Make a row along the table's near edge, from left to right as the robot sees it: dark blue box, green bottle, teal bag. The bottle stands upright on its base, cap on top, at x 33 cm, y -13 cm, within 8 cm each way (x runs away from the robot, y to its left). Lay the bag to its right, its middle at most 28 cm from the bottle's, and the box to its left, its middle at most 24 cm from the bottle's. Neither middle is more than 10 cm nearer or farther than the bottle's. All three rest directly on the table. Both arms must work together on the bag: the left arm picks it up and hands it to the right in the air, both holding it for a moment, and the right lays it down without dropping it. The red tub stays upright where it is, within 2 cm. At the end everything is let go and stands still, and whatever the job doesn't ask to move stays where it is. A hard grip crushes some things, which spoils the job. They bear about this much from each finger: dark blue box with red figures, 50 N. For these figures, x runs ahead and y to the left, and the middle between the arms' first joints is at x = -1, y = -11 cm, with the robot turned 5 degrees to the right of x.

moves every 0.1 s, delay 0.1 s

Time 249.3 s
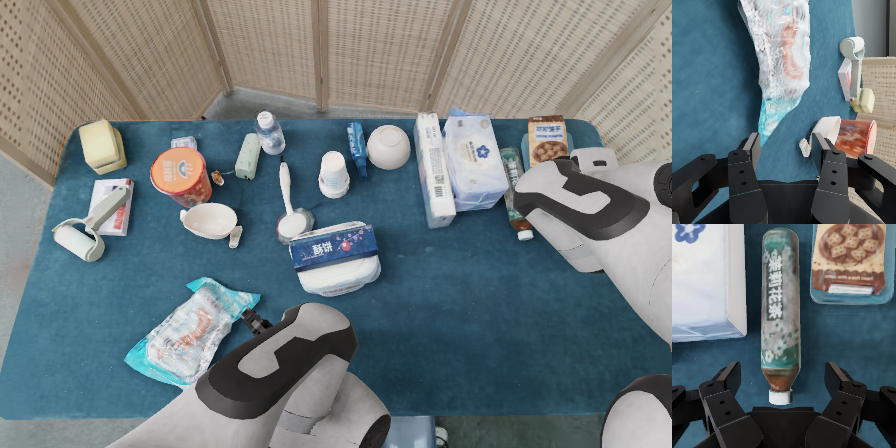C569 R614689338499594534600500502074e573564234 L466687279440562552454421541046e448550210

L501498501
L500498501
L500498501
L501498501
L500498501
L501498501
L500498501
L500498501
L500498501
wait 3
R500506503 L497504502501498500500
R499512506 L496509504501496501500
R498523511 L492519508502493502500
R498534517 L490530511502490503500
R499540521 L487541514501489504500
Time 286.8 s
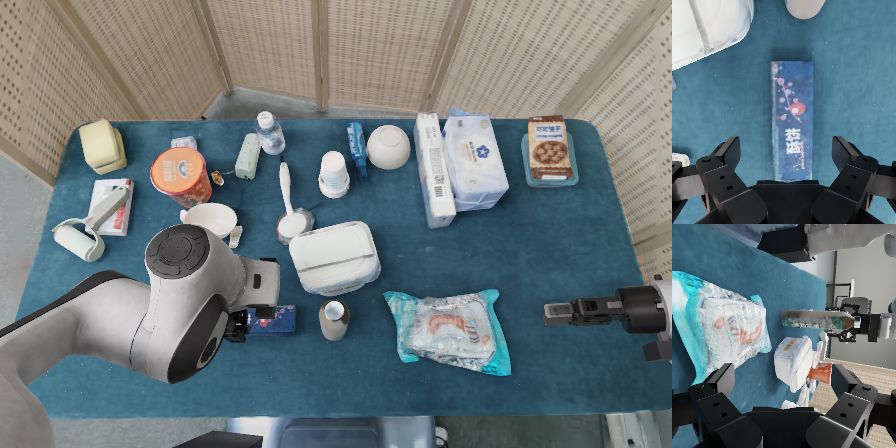C569 R595672278409542501458409501085e587562225 L462686285502600499499499400080e432548201

L492497491500500503500
L492497492500500503500
L492497492500500503500
L494496492
L496496494
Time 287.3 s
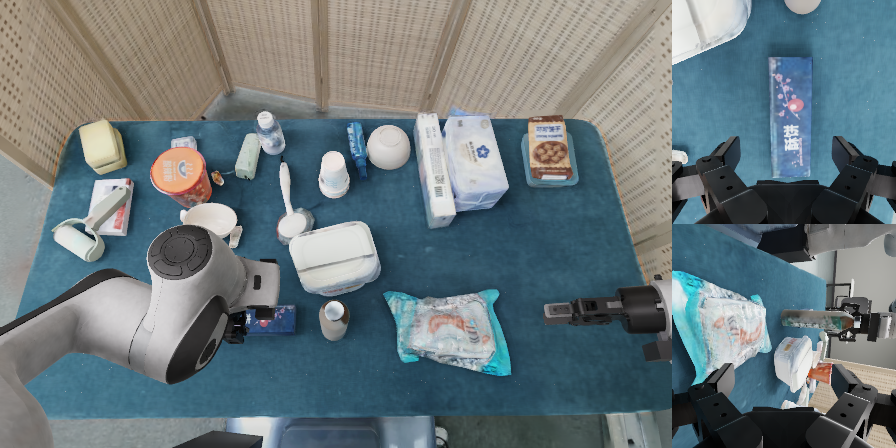C569 R595672278409542501458409501085e587562225 L461686285500600499499499400080e432548200

L498496495
L498497498
L499499499
hold
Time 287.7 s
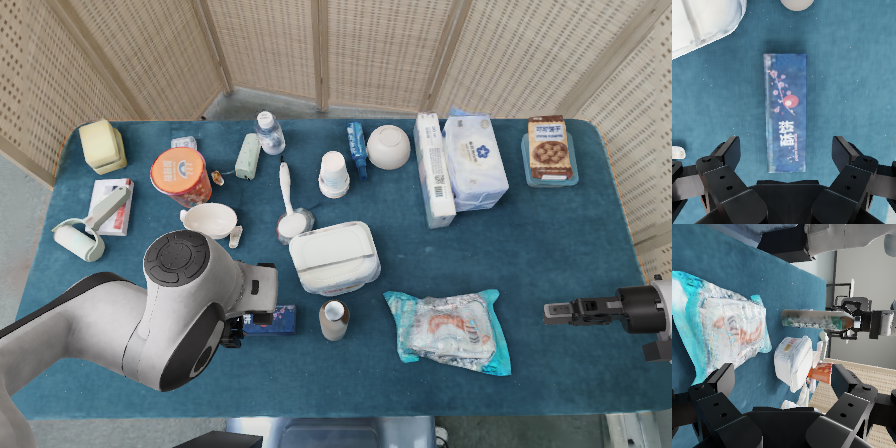C569 R595672278409542501458409501085e587562225 L460685283500600499499499400080e430549198

L500502501
L501502502
L501502502
L501502502
L501502502
L501502502
L501502502
L501502502
L501502502
L501502502
L501502502
L501502502
L501502502
L501501502
